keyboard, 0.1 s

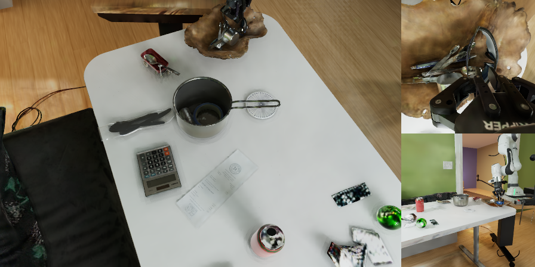R 140 741 851, 16 98 13, 77 -21 61, 21. Camera 823, 1 89 46, 100 -1 0

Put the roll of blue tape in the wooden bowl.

> a4 r15 s11 q3 x1
